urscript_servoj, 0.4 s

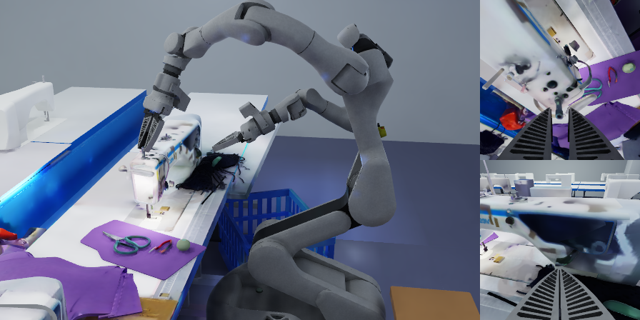R joints -98 -32 2 -157 53 -55 -35, 472 -151 144, 86 18 -47, 20 -98 -1, 0. L joints -58 17 136 -85 -18 12 -70, 639 193 258, 31 33 -89, -74 67 -1, 27. Camera 110 1778 810, 13 -93 -34, -99 -14 0
servoj([-1.7167, -0.5654, 0.0276, -2.7406, 0.9201, -0.9630, -0.6160]) # right
rq_move(255) # right
servoj([-1.0146, 0.3049, 2.3716, -1.4846, -0.3090, 0.2009, -1.2192]) # left
rq_move(198) # left

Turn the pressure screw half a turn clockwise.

servoj([-1.0256, 0.2679, 2.4214, -1.4580, -0.3536, 0.1658, -1.1886]) # left
rq_move(219) # left
